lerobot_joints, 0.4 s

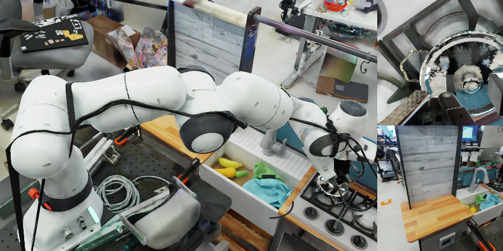R joints -39 77 7 -53 -8 138 -2, 650 -464 83, 12 -8 -99, 51 86 -1, 33. Camera -215 -586 1061, 54 47 -70, 66 -75 0
{"j1.pos": -39.3, "j2.pos": 76.7, "j3.pos": 6.6, "j4.pos": -52.5, "j5.pos": -7.9, "j6.pos": 137.7, "j7.pos": -2.1, "grip.pos": 39}

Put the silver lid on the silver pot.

{"j1.pos": -40.2, "j2.pos": 66.7, "j3.pos": 6.7, "j4.pos": -64.8, "j5.pos": -8.0, "j6.pos": 140.1, "j7.pos": -1.5, "grip.pos": 63}
